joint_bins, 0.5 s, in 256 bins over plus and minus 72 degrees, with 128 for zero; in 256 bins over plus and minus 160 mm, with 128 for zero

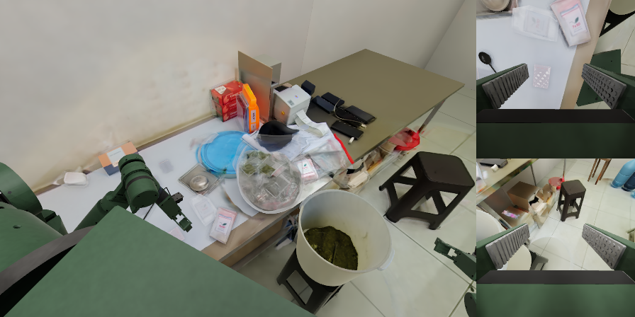R joints 111 -88 74 76 -9 -51 -158, 666 -432 141, 74 -2 -67, -3 -100 0, 85. L joints -77 -80 119 -143 0 119 -15, 335 400 162, 14 -4 -99, -26 -96 0, 85. Torso joints 349. Base. Head 26 48. Camera 104 27 887, 59 34 -73, 47 -88 -3

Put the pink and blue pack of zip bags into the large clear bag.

128 128 128 128 128 128 128 255 128 128 128 128 128 128 128 255 128 148 129 126 128 128
